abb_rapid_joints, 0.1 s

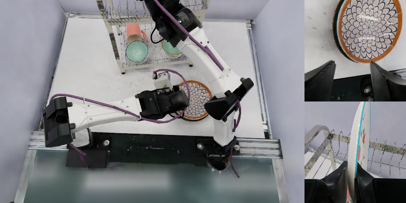R joints 43 120 135 -13 18 -3, 486 64 458, 91 41 5, 41 -91 4, 9. L joints -72 98 76 -37 -25 -80, 169 -86 144, 55 -31 -77, 13 -89 44, 59. Camera -38 -2 827, 30 1 -95, 4 -100 0
T_ROB_R: MoveAbsJ [42.7,119.9,135.2,-13.1,18.4,-3.1], vmax, fine, tool0;
T_ROB_R: g_MoveTo 8.6;
T_ROB_L: MoveAbsJ [-72.4,97.8,75.6,-36.8,-25.5,-80.2], vmax, fine, tool0;
T_ROB_L: g_MoveTo 59.3;

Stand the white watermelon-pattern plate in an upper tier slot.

T_ROB_R: MoveAbsJ [43.1,120.3,134.7,-16.6,20.3,-2.1], vmax, fine, tool0;
T_ROB_R: g_MoveTo 0.0;
T_ROB_L: g_MoveTo 59.6;
